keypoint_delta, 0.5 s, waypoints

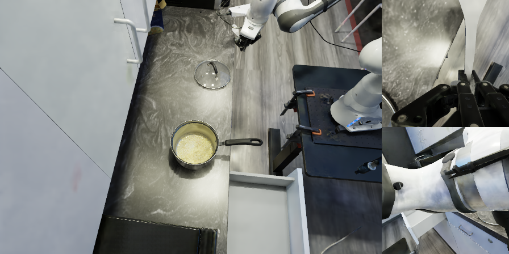R 254 904 884, -7 98 16, 95 2 30, 9. Camera 939, 1 89 45, 100 -1 0

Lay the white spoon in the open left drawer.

R525520291499488547483487543
